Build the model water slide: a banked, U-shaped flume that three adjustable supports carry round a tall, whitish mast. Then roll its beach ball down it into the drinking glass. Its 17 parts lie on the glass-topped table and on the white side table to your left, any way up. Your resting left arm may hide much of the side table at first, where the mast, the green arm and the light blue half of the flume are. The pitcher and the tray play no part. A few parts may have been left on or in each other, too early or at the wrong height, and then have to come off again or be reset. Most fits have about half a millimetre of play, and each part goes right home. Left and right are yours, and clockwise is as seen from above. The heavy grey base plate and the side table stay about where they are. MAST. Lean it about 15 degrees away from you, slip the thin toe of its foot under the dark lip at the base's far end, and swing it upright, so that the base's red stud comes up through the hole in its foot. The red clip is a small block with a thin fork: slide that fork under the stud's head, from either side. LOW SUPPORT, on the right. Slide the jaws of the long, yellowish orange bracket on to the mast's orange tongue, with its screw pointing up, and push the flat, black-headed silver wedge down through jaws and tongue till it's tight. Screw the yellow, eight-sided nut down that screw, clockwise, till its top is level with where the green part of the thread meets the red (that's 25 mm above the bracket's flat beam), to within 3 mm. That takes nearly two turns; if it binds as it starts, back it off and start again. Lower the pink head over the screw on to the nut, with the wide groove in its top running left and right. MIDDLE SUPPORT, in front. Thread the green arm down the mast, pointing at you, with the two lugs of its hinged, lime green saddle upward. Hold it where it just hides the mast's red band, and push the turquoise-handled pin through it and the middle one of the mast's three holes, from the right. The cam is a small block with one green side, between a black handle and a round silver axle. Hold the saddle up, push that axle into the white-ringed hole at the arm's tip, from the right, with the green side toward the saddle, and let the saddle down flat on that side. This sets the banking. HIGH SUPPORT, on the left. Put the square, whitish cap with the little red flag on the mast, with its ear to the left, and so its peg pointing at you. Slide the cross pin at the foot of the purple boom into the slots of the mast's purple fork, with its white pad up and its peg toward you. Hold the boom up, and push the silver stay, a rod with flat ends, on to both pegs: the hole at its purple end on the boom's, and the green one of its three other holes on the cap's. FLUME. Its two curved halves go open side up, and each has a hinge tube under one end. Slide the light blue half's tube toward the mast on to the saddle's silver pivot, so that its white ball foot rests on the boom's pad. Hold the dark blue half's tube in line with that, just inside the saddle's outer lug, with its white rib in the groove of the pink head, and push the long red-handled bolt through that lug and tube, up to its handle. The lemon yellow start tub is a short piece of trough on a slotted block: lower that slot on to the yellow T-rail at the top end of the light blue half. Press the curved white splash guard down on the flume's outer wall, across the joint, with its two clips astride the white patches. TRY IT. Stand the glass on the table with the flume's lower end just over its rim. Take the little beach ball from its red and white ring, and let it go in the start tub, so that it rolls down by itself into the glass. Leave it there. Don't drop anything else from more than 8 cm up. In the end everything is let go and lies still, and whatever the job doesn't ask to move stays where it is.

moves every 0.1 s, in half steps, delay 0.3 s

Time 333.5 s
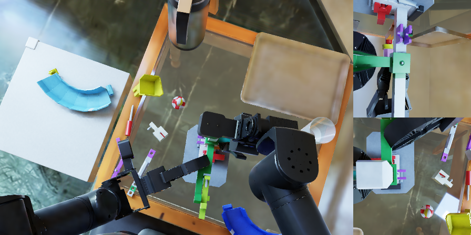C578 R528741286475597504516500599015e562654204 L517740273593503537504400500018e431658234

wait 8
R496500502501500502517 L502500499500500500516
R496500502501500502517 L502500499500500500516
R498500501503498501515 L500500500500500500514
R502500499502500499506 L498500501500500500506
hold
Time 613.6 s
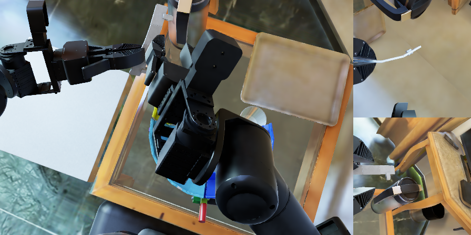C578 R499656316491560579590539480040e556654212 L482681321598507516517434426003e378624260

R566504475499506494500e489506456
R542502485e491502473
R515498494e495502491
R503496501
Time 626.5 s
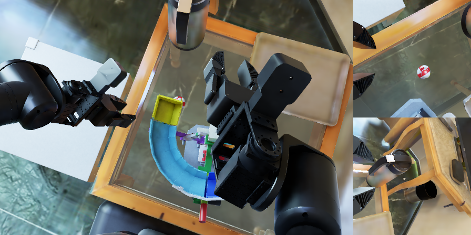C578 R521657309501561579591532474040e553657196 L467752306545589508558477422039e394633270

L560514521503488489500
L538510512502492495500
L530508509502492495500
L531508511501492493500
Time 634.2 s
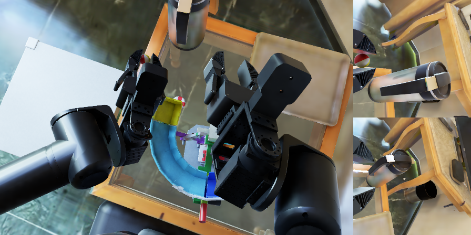C578 R521657309501561579591532474040e553657196 L482705325507553585593528475023e403651238

L486470442493494499490e501488436
L493486479e502496474
L496496497
hold
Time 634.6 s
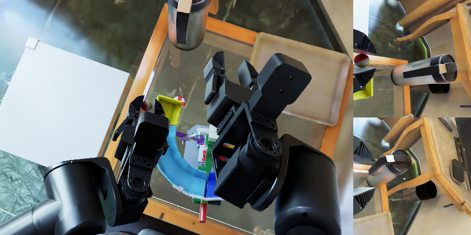C578 R521657309501561579591532474040e553657196 L483697300506560580594523475023e403650216

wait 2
L523516506490498507490
L545534513480496515490
L541522519487496509490
L533526517491498509490
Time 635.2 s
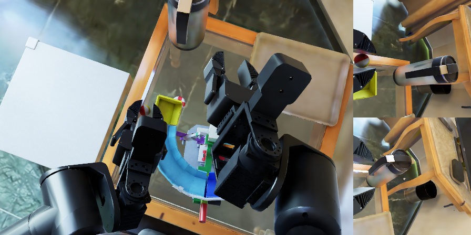C578 R521657309501561579591532474040e553657196 L483697298505562578594524475023e405651214

L531538511488498511490e554516535
L531532511488498508490e548514536
L519526511496500505490
L510528502
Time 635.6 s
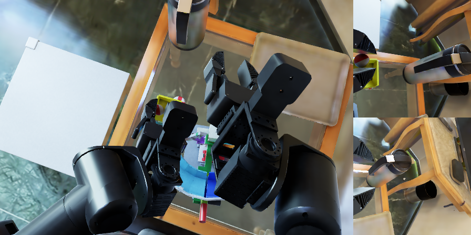C578 R521657309501561579591532474040e553657196 L490704300497570571592529475023e419656217

L504526500
L502514499499500503490
L500510500e492502520
L503512501e489500522
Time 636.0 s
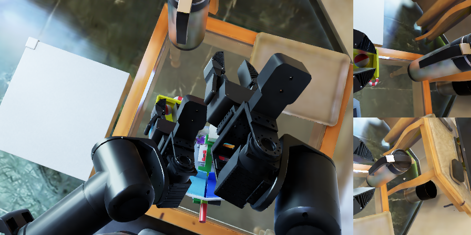C578 R521657309501561579591532474040e553657196 L493709301495573568592530474023e425657222

L499516503
L502516499
L500514500
L500510500
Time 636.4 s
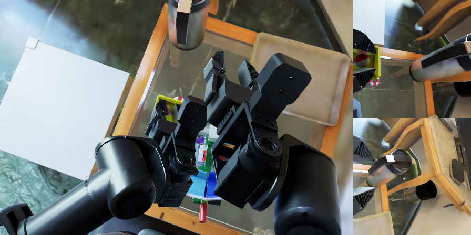C578 R521657309501561579591532474040e553657196 L493712301494573568592531475023e424658224

L500506500
Le492500511
Le495500512
hold
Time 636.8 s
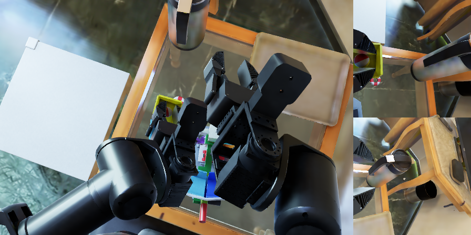C578 R521657309501561579591532474040e553657196 L493715301494573568592531475023e423658224

hold
hold
L502500499500500500514
L500500500500500500510
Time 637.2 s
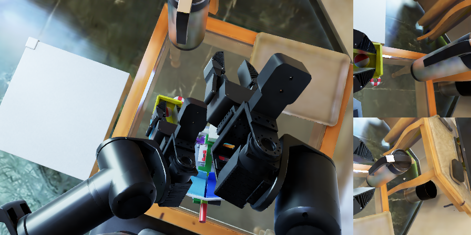C578 R521657309501561579591532474040e553657196 L493715301494573568591531474023e423658226

L500500500500500500507
hold
hold
hold
hold
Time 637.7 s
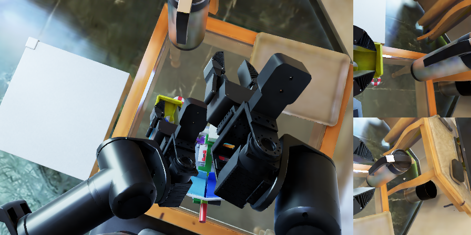C578 R521657309501561579591532474040e553657196 L494715301494573568591531474031e423658226

L501478488
L502454479
L506446472
L504446473
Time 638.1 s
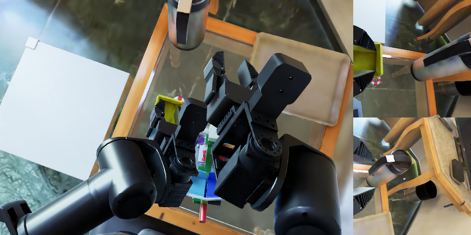C578 R521657309501561579591532474040e553657196 L493714301494573568591532474031e423657225

L504446473
L504446473
L503468485
L500490496e507498483
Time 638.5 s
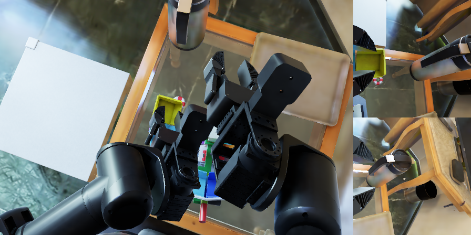C578 R521657309501561579591532474040e553657196 L494704295494573568591532474031e423657222

Le505498488
hold
hold
hold
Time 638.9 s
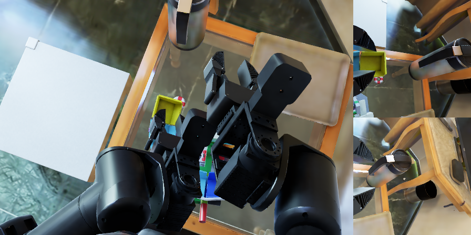C578 R521657309501561579591532474040e553657196 L494698293494573568591531474031e425657218

R506500504501500497500e498500501
R523500510504502494500e498500496
R546502519509504491500e498500487
R568508519511504487500e498500479
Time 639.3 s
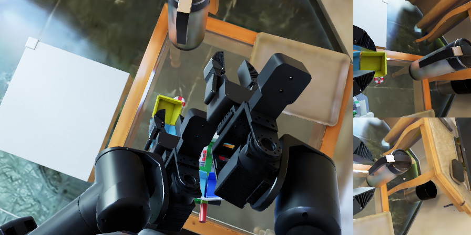C578 R521657309501561579591532475040e553657196 L494698293494573568591531474031e425657218

R587514516509506482500e498500474
R603522508505506479500e500500473
R612530499501506479500e498498470
R619540486495506478500e497498468
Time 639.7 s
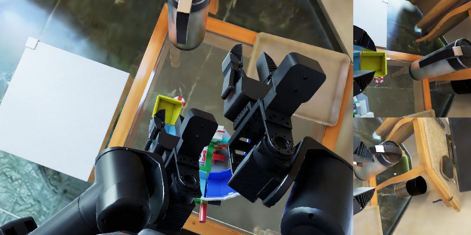C578 R532658313507555583593526475040e553657193 L494698293494573568591531474031e425657218

R617542474492506480500e497498468
R608542465489506483500e498498470
R593538463489506488500e498498474
R571530468491506491500e499498480
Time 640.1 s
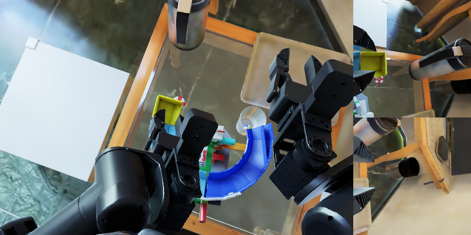C578 R555664313519553583595510472040e552656188 L494698293494573568591531474031e425657218

R543518478493504495500e498498487
R517508489e500500496
R504500498
hold
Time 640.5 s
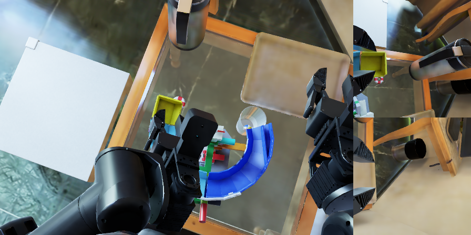C578 R572672306526557578595500468040e552656183 L494698293494573568591531474031e425657218

hold
hold
hold
hold
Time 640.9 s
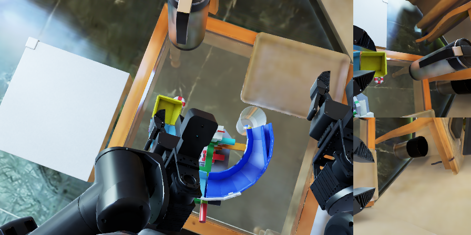C578 R573672305527558577595499468040e552656183 L494698293494573568591531474031e425657218

hold
hold
hold
hold
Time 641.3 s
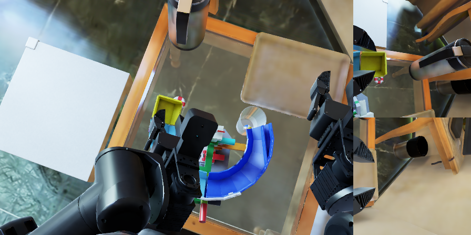C578 R573672305527558577595499468040e552656183 L494698293494573568591531474031e425657218

hold
hold
hold
hold
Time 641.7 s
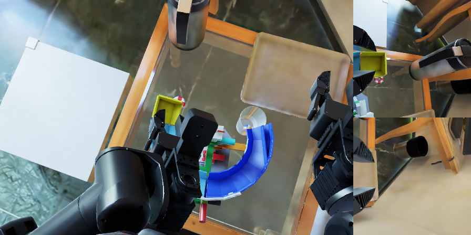C578 R573672305527558577595499468040e552656183 L494698293494573568591531474031e425657218

done
